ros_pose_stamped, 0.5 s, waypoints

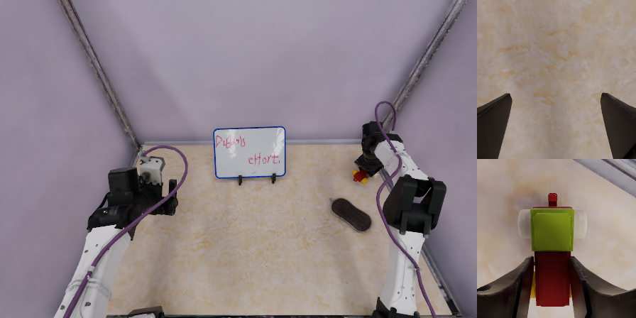R 529 -449 70, 26 -50 -82, -88 -48 1, 33. L 329 318 194, 75 -12 -65, -16 -99 0, 87. Camera -46 72 813, 66 1 -75, 0 -100 -1
right_pose: {position: {x: 0.5290, y: -0.4490, z: 0.0704}, orientation: {x: 0.822, y: -0.486, z: 0.253, w: 0.156}}
right_gripper: {position: 0.0329}
left_pose: {position: {x: 0.3287, y: 0.3182, z: 0.1941}, orientation: {x: 0.906, y: -0.075, z: 0.416, w: 0.034}}
left_gripper: {position: 0.0874}

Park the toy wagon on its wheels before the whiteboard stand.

right_pose: {position: {x: 0.5229, y: -0.4274, z: 0.0714}, orientation: {x: 0.851, y: -0.432, z: 0.266, w: 0.137}}
right_gripper: {position: 0.0153}
left_pose: {position: {x: 0.3287, y: 0.3182, z: 0.1940}, orientation: {x: 0.906, y: -0.075, z: 0.415, w: 0.034}}
left_gripper: {position: 0.0880}
